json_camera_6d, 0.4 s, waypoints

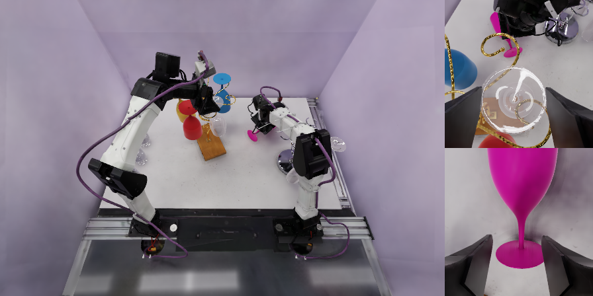R 200 -112 954, 27 -1 96, 62 77 -17, 57. L -29 -170 667, 87 -6 49, 35 79 -51, 70. Camera 858, 0 -51 -86
{"right": {"position": [0.200, -0.112, 0.954], "rotation": [0.740, -0.639, -0.211, 0.617, 0.769, -0.168], "gripper": 0.057}, "left": {"position": [-0.029, -0.170, 0.667], "rotation": [0.359, -0.613, -0.704, 0.345, 0.788, -0.510], "gripper": 0.070}}

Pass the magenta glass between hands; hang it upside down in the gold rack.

{"right": {"position": [0.197, -0.105, 0.957], "rotation": [0.735, -0.649, -0.198, 0.620, 0.761, -0.192], "gripper": 0.056}, "left": {"position": [-0.029, -0.170, 0.667], "rotation": [0.359, -0.613, -0.704, 0.345, 0.788, -0.510], "gripper": 0.058}}
